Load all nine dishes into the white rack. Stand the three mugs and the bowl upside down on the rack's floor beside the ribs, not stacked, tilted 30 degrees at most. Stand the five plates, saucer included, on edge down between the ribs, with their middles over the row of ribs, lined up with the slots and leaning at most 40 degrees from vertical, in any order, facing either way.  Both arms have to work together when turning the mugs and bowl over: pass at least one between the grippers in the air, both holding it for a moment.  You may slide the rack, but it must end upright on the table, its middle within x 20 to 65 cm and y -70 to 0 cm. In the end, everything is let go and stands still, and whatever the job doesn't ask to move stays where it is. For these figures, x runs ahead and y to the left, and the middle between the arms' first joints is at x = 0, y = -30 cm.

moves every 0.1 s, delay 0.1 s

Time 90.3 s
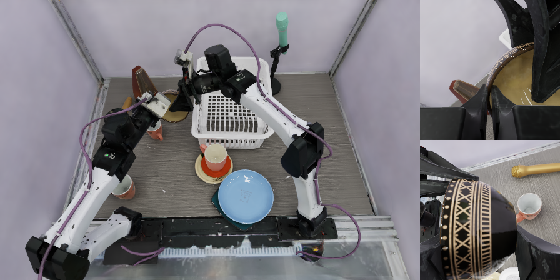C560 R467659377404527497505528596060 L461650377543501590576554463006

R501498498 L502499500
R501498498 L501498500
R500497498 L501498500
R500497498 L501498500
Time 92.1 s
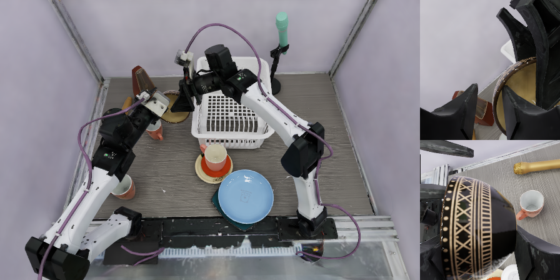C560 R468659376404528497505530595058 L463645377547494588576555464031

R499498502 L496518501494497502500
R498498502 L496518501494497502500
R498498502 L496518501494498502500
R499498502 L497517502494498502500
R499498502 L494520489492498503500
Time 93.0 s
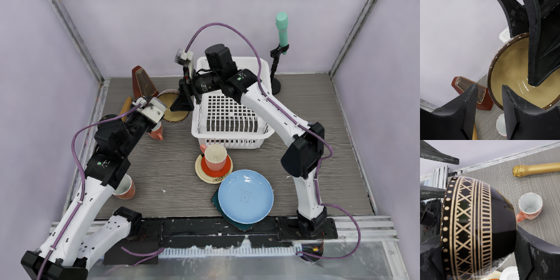C560 R468658377404527497505528596058 L459648369543501590576554463031

R518516522521498494490 L474542448470496500500
R531524536532497490490 L468550449463492498500
R542530549538498486490 L464557449458488497500
R551535558542498483490 L464563449455483495508
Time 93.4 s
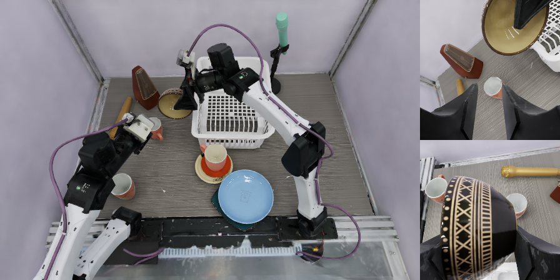C560 R472660382404529499502509600058 L450655354538521590578545457031

R553537561545497480490 L466565448453481494508
R553540561545494478490 L470564449453479493510
R552542560545491476490 L470561452454477493500
R552544559544489474490 L475561459456477493505
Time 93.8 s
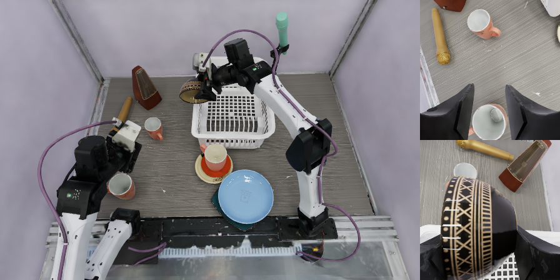C560 R487667399409540512498468595058 L437673341519555581589526462041

R553542559544488473490 L478561464458478493500
R552539557543486473490 L485558474467482493500
R551537556543485473490 L489559481474486494500
R545542550536487475490 L497552484482492494500
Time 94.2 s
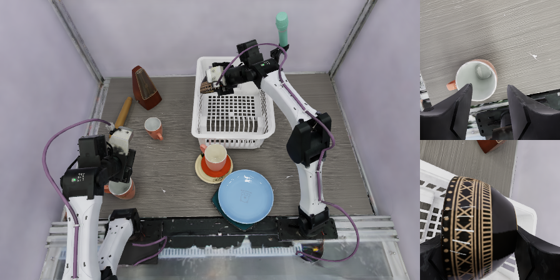C560 R504680419418553523476433570058 L429692332505583556597509478044

R541547545529489478490 L501540487488496495500
R529552531519493484490 L503523493494498496500
R520557520510495488490 L504510499499500497500
R512555508503497491490 L504503502501500497500
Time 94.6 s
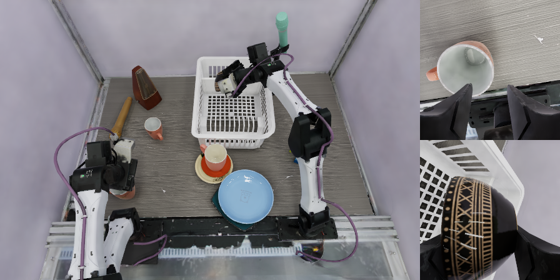C560 R514692429425559529460424551058 L428702328504589546598505481044

R507546502499498494490 L504501503501500497500
R506531501499500495490 L504502502500500497500
R505520502499500496490 L504503502499500497500
R505514503500501497490 L504503501499500497500
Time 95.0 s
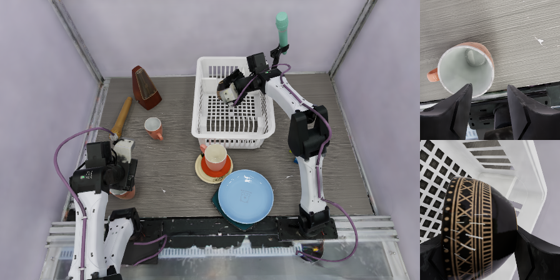C560 R514700429426561527457425550058 L428702328504588548598506481044

R505514502499501497490 L503502501
R505514501498501497490 L502502500
R506515500498501497490
R505515500497501497490
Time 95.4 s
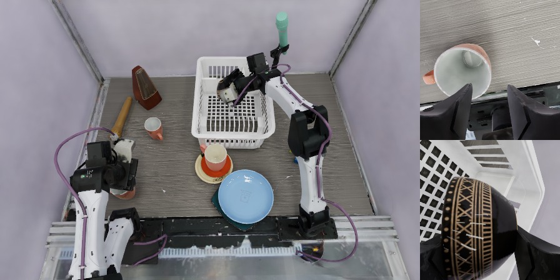C560 R514700430426561528457424549058 L429702329506588547598503481044

R505513499497501497490
R504509500
R503503499
R502499498
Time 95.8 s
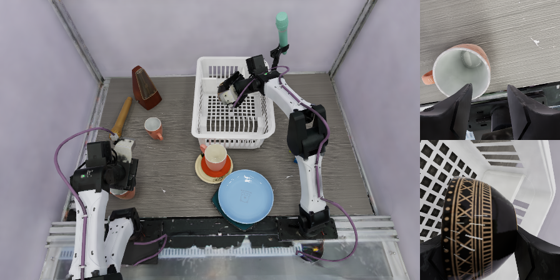C560 R515704430428563528455426551058 L429702329507588547598503481044

R501497499
R499496499
R499496499
R499495500
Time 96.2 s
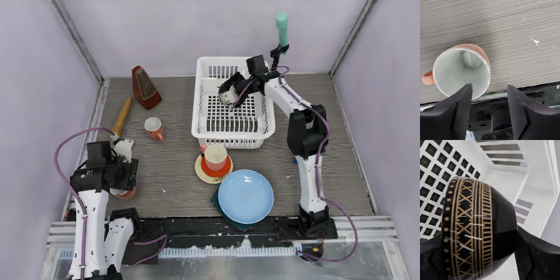C560 R516705429428564527455428552058 L429702329507588547598503481044

R499495500
R499495501
R499495501
R499495501
R498494506506500503490 L499508504502500501500
R498494512511499505490 L498516508504501501500
R500508509509500505490 L498525507503501501496
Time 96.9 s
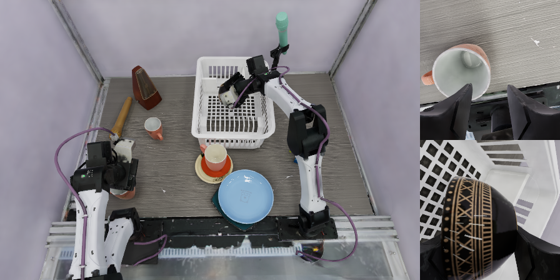C560 R516705430428563528456426551058 L429705329507588546598503481044

R503521503506500504490 L497525506504501501500
R502522500504500503490 L498521504503501501493
R499517500503499503490 L499518502502501501500
R497510501503499503490 L500509503503502500500
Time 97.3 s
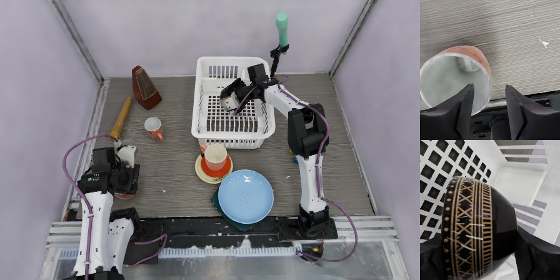C560 R518715430428563529456426551058 L428714328506589545598502483037

R496512501502499503490 L500502503503502501500
R497513498 L500497505504502501500
R498512497 L501496504504503501500
R497510498 L501497504503503501500
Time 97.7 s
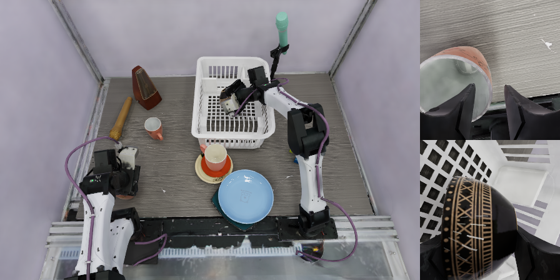C560 R517715431427561531457424549058 L428716328506589545599502483037

R497508498 L501497503503503501500
R497508498499498502532 L501498502502502500464
R498509497499498502532 L501498502501502500464
R498509497499498501530 L501499501501501500476
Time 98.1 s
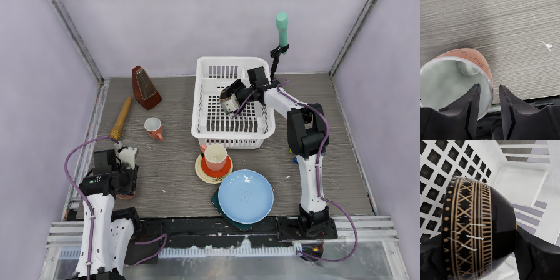C560 R517714431426559532458422547086 L428715329506588547598503481006

R500512495497499500500
R501513495496500499500
R501511496496500499500
R501510497497500499500
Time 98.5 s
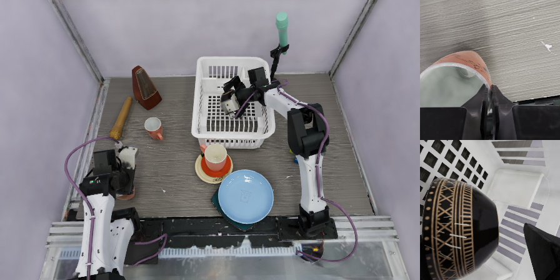C560 R516715431425559531458422547089 L428715329506588547598503481006

R501508497
R501505497
R501502498
R501501498
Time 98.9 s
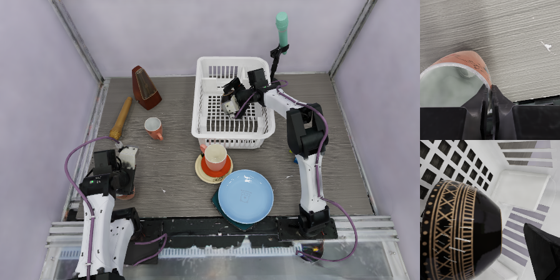C560 R516717431426560530458423548089 L428715329506588547598503481006

hold
hold
hold
hold
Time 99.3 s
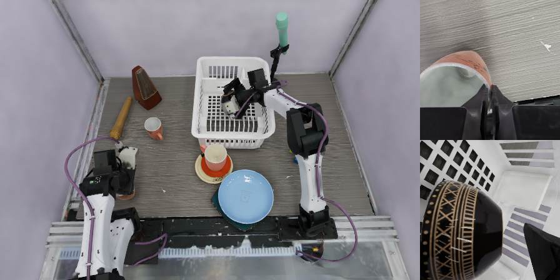C560 R517718430426560530458424549089 L428715329506588547598503481006

hold
R505503494498500497500 L500490495497500500496
R510508488495500495500 L501480490495500499496
R514510483494500494500 L504463497497495495496
R517507483494501493500 L506448507502489492496
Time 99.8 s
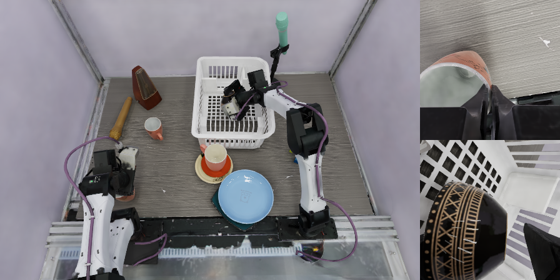C560 R517720428427562527456426551089 L429714327507589544598502481006

R518503483495501493500 L508434528507477483496
R521506479492502492500 L510429542509467475496
R520507480492502492500 L511429554509459465496
R518504483494502493500 L511431561508455459496
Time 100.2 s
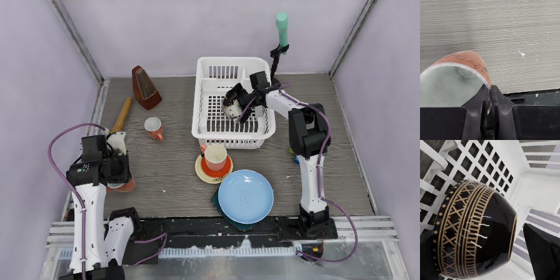C560 R520721424428566524453429553088 L431694336511585551599485505006

R516504486494502494500 L511433566507454453496
R514504488495502494500 L511430571508454450496
R517504480489503491500 L510429574507456446496
R520505469482503487500 L510429575505459443496
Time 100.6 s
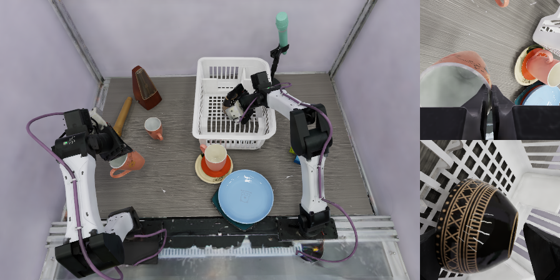C560 R521721424429566523452430553088 L432681352519580557577452541006

R519488476479509489500 L509426574503464440496
R514471485479515493500 L508425574502468438496
R501450491480527504500 L509425574499475437496
R488433496484536513500 L511425572498481437496
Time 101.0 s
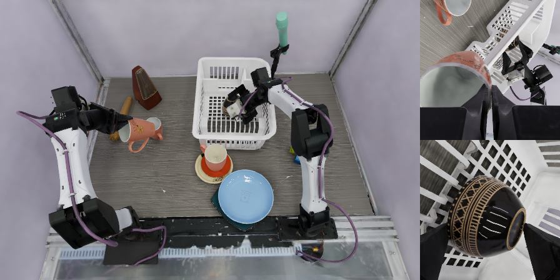C560 R525719419435574516451443566088 L433667373533568565524427564006

R477428495484543522500 L513429571499491444496
R467420495485545528500 L515434569502499451496
R462423496484545534500 L521446559506508465496
R463432497481545537500 L527456550510514476496
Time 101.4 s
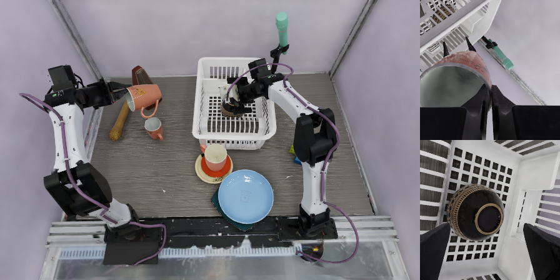C560 R518701416430565530493452588089 L434656398554550568476432569006

R464440499477543541500 L528465533511515485496
R464441499476541544500 L525470521511513490496
R463436499475538548500 L517471509510509493496
R462430498475536551500 L510471502509507494496
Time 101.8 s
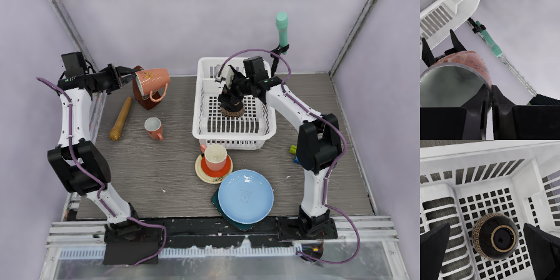C560 R508692413424550542539482590089 L441655408565542564476432570006

R461424498475533554500 L506471499508505495496
R461422497474531556500 L504472499508505496496
R461421496473526558500 L504475499507504496496
R462420496472523561500 L504476499506504496496
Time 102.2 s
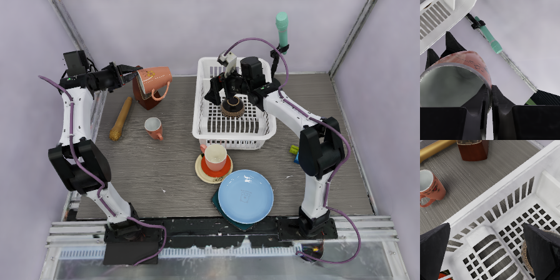C560 R498682411421533552560524576089 L442653408566541564476431568006

R463419495470519563500 L504480498505504496496
R465418494470516565500 L503486497504503497496
R464420493471512564500 L502493498502502498496
R464426493472509562500
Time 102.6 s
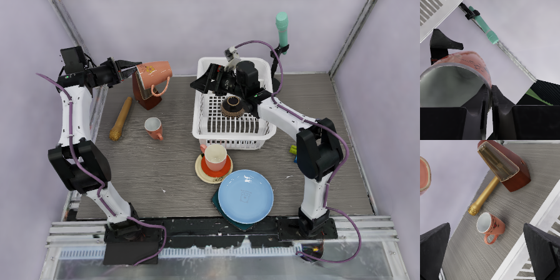C560 R485668408420509560543578545089 L443647408569534563476428565006

R464440495475506555500
R464458498478504547500 L499503500
R470476502483503535500 L499503500
R476481503489503526500 L499503500
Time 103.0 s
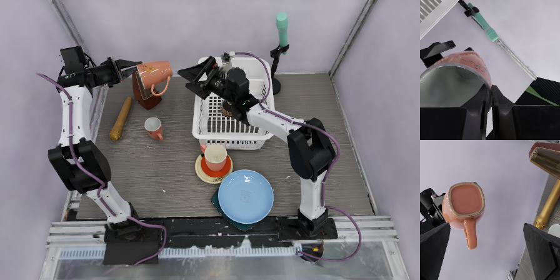C560 R474660405421494561511596524089 L443647408570534563476428565006

R488473504496504519500 L499503500
R496464504502505515500 L499503500
R500459504505505513500 L499503500
R501461504506505511500 L499503500
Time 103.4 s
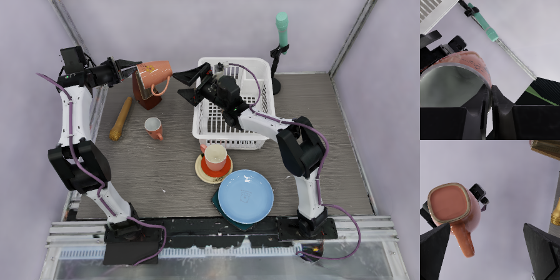C560 R470663405422494563501599512089 L443647408570534563476428565006

R501464503506504510500 L499503500
R500466502506504509500 L499503500
R500469501506503508500 L499503500
R500479500504502505500 L499503500
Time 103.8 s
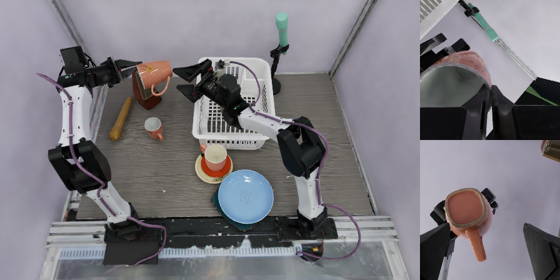C560 R470656406425486565495599516089 L443647408570534563476428565006

R500491500502501503500 L499502500
hold
hold
R500503500
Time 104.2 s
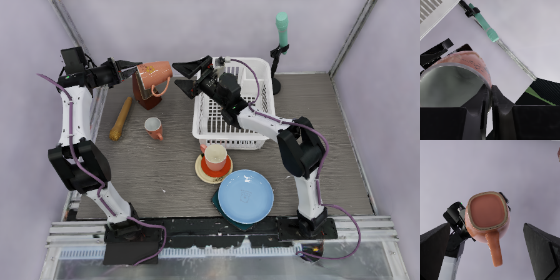C560 R470653406426482565492598518089 L443648408570534563476429566006

R500504500
R500504500
R500504500
R500504500
R500504500
R500504500
R500504500
R491509504492501497500
R483515507486501496500
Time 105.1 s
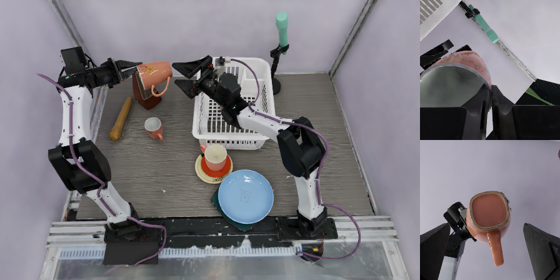C560 R470653406426482565492598517089 L443648408569535563476429566006

R475508508487501497500
R469501507490501498500
R468502506493501499500
R470503506495501499500
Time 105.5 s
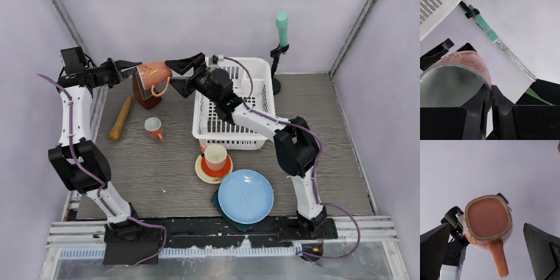C560 R463652408426488566493599510089 L443648408569535563476429566006

R475504506497501499500
R480504505
R488503504
R494502503
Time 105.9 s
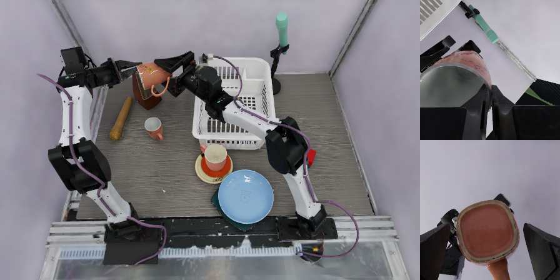C560 R455652408425489566493599508089 L443648408569535563476429566006

R497501502
R498501502
R498501502
R498501501
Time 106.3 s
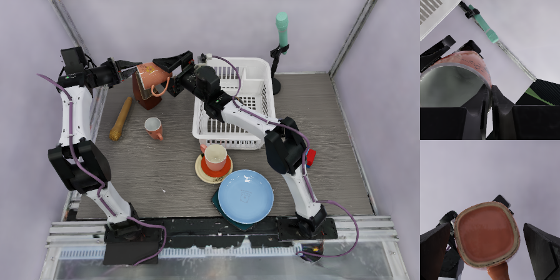C560 R455652409426490566493599508089 L443648408569535563476429566006

R498502501
R498502500500500500492
R499502500500500501492
R500500500500500501493
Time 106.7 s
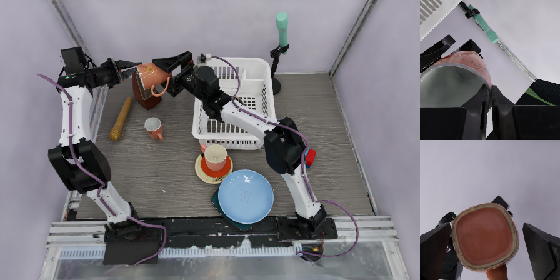C560 R454653409426491567494600507082 L443648408569535563476429566006

hold
R501498500
R501498500
R501498499501499501491
R500498499501499501491
R500498499501500500493
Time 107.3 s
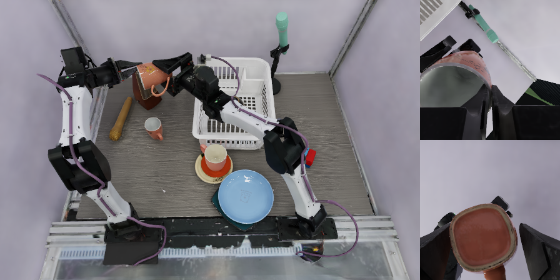C560 R454653409426490567493600507076 L443648408569535563476429566006

R500500500
hold
hold
R500500500500500500460
R500500500500500500460
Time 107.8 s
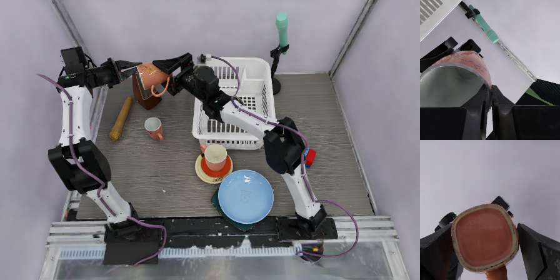C560 R454652409426490567493600507074 L443648408569535563476429566006

R500500500500500500460
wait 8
L500500500500500500528
L500500500500500500528
L500500500500500500524
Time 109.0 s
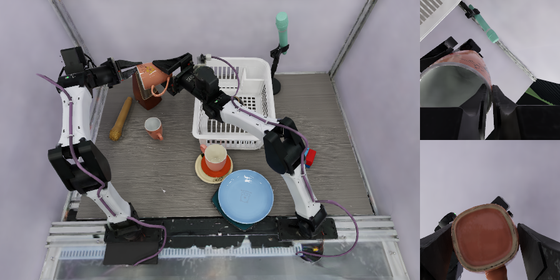C560 R454654409426492567494600506074 L443647407570534563476428565031

R501494499 L499504503
R502493499 L500505503
R502494499 L500505503
R502494499 L499504503
R502494499 L500504503
R502494499 L499504503
R502494499 L489506493498502500500
R502494499 L478507484497504499500
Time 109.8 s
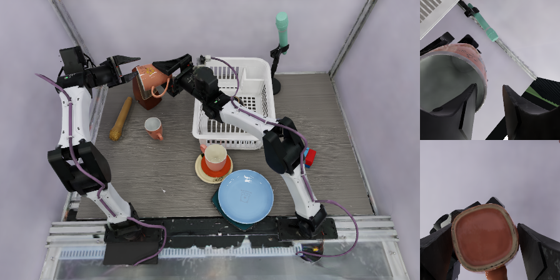C560 R454654409426492567494600506074 L443646407569534563476428565033

R502494499 L459519482500501511500
R502494499 L447532483504499523500
R516505512499508492490 L454554487506502540500
R530515525496517483490 L465572490506506552500
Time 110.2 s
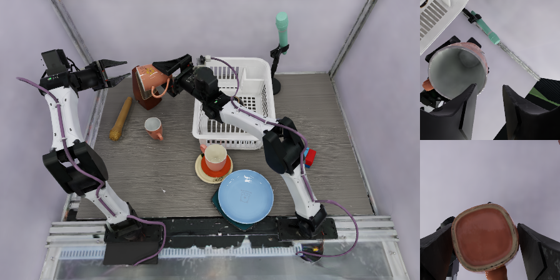C560 R454655410426492567495600506074 L429649402563539567485421560033

R552518534495526473490 L479582492505513560505
R571513539495532466490 L485585493503519564505
R588502539498534462490 L490587493501526565507
R595495537500534459490 L492589492498530565500
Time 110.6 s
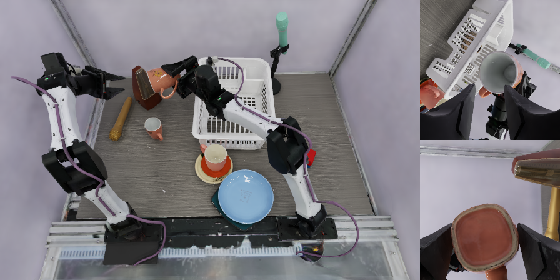C560 R464665417441514580521598498074 L425663401545560566529420552037

R596492531500532456490 L492588492496535564506
R594493525500530454490 L491586492495538564500
R594499519497528453490 L494578495497543562500
R596504515495527451490 L496570498498546559500
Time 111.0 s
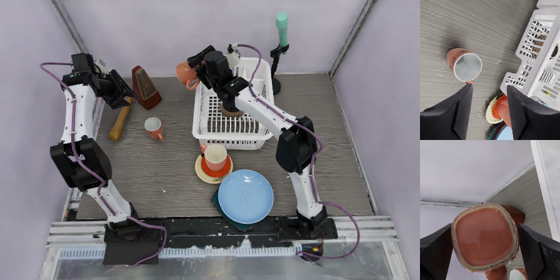C560 R492667429480532593560579485074 L429686399524581554586457527043

R598508514492526451490 L501557501501541548500
R598514515490526450490 L506546503504534538500
R595526515487526450490 L500543497501522525500
R592539514484526450490 L495539493498512517500
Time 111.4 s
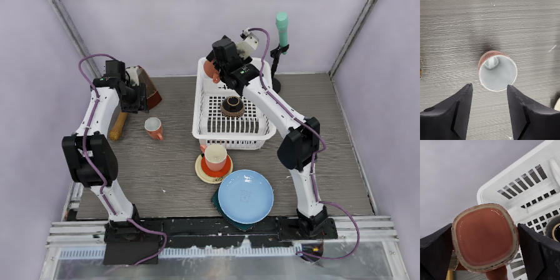C560 R514664434511534593579554471074 L434699399514587548599488493043

R583549514483524455490 L489525495499505511500
R576548514484523461490 L490515497499502508500
R557548511488517471490 L492508498500501506500
R541547507491513480490 L493507497499501506500
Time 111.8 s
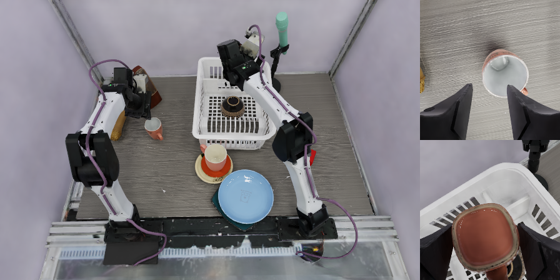C560 R537679440545535582584515448074 L434705398511588547599495486043

R527542498493508486490 L494508496499501505500
R517539494493506489490 L494508495498501505500
R513527494495505491490 L495507495498500504500
R511509496498505493490 L497504496499500503500
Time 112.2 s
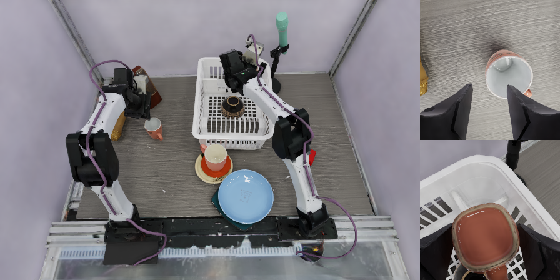C560 R542692440550537578583503445074 L432706398509588547599498485043

R510501498500505495490 L499502498
R511502497499504495490
R511503496498504494490
R511504495498504494490 L500497500
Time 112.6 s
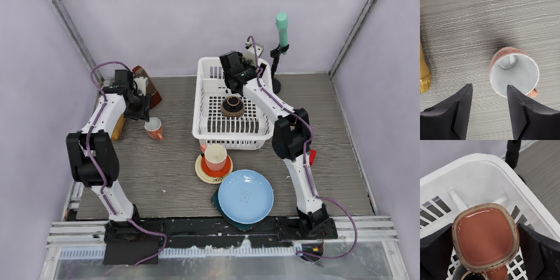C560 R542691440551536578583504445074 L431707397507589546599500486043

R510503495498504495490 L500498500
R508504496498503496490 L501498500
R505503497498502497490 L501498500
R504504498498501498490 L501498500
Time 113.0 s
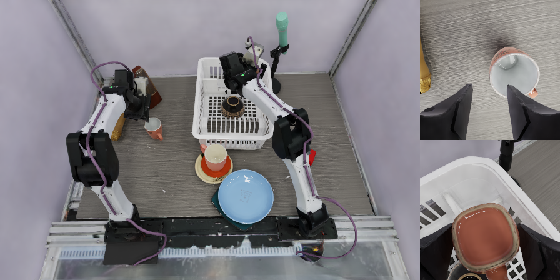C560 R544691440554534577582502442074 L431707397507589546599500486043

R502504498 L501498500
R501504499
R501504499
R500503500
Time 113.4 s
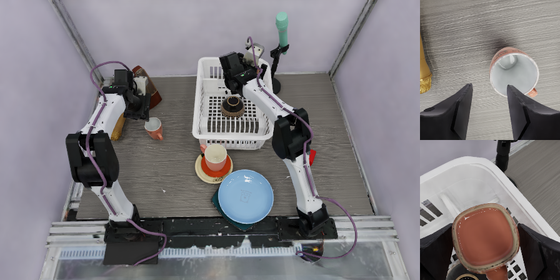C560 R544691439555534576581500442074 L431707397507588546599500486043

R500503500
R500502501
R500502501
hold
R499502501
R499502501
R499502501
R499502501
R498502500
R498502500
R499501500
R499501501
hold
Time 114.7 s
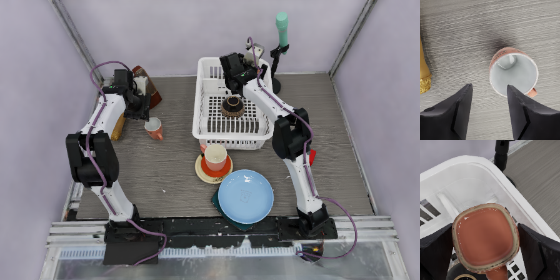C560 R545692439555534576581499441074 L432707397507588546599500485043

hold
hold
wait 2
R498502507503498504490 L500508506503499500500
R498505514507496507490 L500515511506499500500
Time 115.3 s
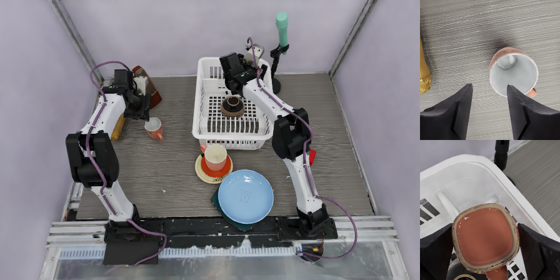C560 R545692439555534576581499441074 L432707397507588547599500485043

R501520514505496507490 L500524508504499500500
R504528511503498507490 L500527505503499500500
R504531508502499507490 L500524503501499500493
R500535507502499507490 L500524500499499500493
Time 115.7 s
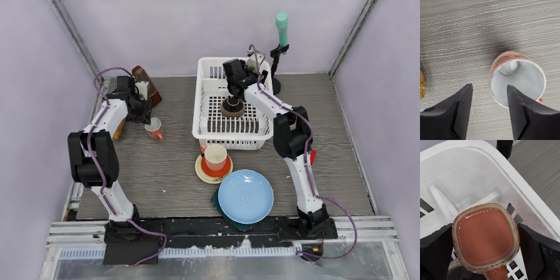C560 R547702441553537576582500443074 L432714397507587548599500485043

R498537506501499506490 L500517501499499500495
R496537505500499505490 L500512502
R497529505500500505490 L500509502
R498521505501500505490 L500509502
